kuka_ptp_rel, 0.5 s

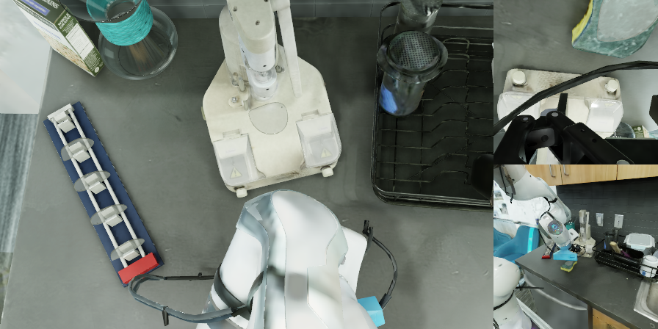R joints 13 -3 -6 -149 119 168 -132, 493 37 85, 59 27 -76, -40 92 2, 82. Camera 323 -10 888, 31 11 -95, 3 -99 -10

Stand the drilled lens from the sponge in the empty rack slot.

PTP_REL {A1 -0.73, A2 -2.20, A3 -0.11, A4 -3.80, A5 1.52, A6 -1.49, A7 -3.45}
GRIP(82.2)
